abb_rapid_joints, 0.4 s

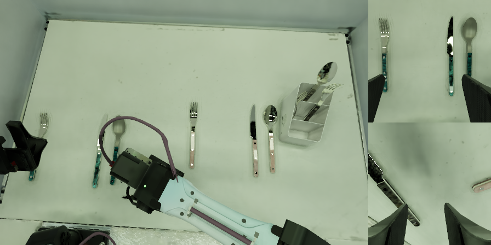R joints 65 117 91 -56 5 2, 172 42 63, 12 9 -99, 89 -46 7, 41. L joints 17 52 66 -57 12 11, 239 348 268, 74 0 -67, 1 -100 1, 88. Camera 157 -4 749, 28 2 -96, 6 -100 -1
T_ROB_R: MoveAbsJ [65.2,117.4,91.0,-55.9,4.8,2.2], vmax, fine, tool0;
T_ROB_R: g_MoveTo 41.5;
T_ROB_L: MoveAbsJ [16.5,52.2,66.3,-57.1,12.2,11.0], vmax, fine, tool0;
T_ROB_L: g_MoveTo 88.3;

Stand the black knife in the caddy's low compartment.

T_ROB_R: MoveAbsJ [69.5,118.2,94.4,-60.4,1.1,-7.6], vmax, fine, tool0;
T_ROB_R: g_MoveTo 42.1;
T_ROB_L: g_MoveTo 88.6;
